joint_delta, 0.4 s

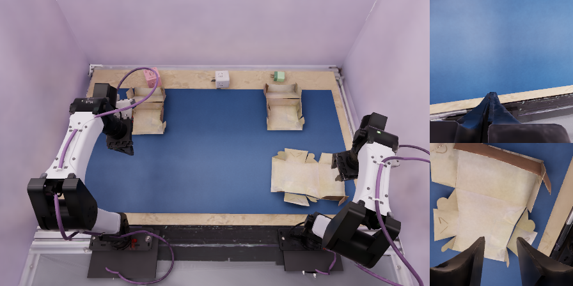R joints -26 68 58 -69 10 57, 183 -390 139, 9 -23 -97, -99 -11 -6, 36. L joints 0 82 72 -69 10 -1, 251 275 159, 20 -17 -97, -1 -99 17, 0. Camera -163 6 959, 48 0 -88, 0 -100 0

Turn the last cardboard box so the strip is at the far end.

R456456395507534578501
